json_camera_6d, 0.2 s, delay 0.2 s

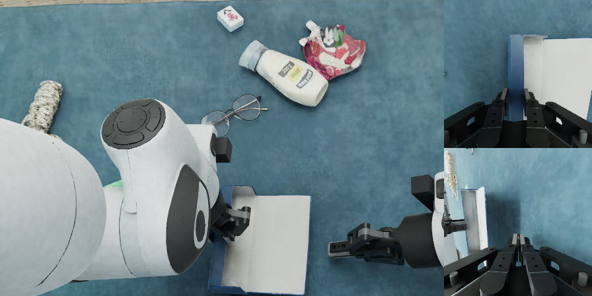R 182 154 870, -76 20 61, 63 42 65, 1. L -5 128 855, 26 47 84, 96 -1 -29, 20. Camera 885, 0 -45 -89
{"right": {"position": [0.182, 0.154, 0.870], "rotation": [0.128, -0.885, 0.448, 0.633, 0.421, 0.650], "gripper": 0.001}, "left": {"position": [-0.005, 0.128, 0.855], "rotation": [0.127, -0.883, 0.452, 0.957, -0.011, -0.289], "gripper": 0.020}}

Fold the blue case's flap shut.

{"right": {"position": [0.170, 0.157, 0.871], "rotation": [0.123, -0.883, 0.452, 0.639, 0.419, 0.645], "gripper": 0.001}, "left": {"position": [-0.003, 0.127, 0.857], "rotation": [0.128, -0.882, 0.453, 0.956, -0.011, -0.293], "gripper": 0.000}}
